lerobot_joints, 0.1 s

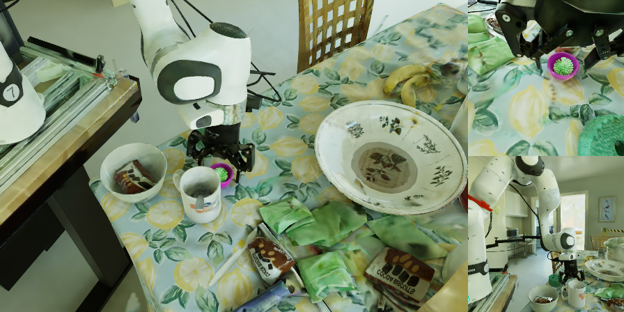R joints 21 32 -6 -133 -30 162 127, 464 117 25, 3 -21 -98, -99 -16 1, 82. Camera 729 -345 749, -28 57 -77, 90 44 0
{"j1.pos": 21.3, "j2.pos": 32.5, "j3.pos": -5.6, "j4.pos": -133.4, "j5.pos": -30.4, "j6.pos": 161.8, "j7.pos": 126.5, "grip.pos": 98}

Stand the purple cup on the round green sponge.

{"j1.pos": 21.4, "j2.pos": 32.9, "j3.pos": -5.7, "j4.pos": -133.4, "j5.pos": -30.9, "j6.pos": 162.3, "j7.pos": 126.5, "grip.pos": 76}
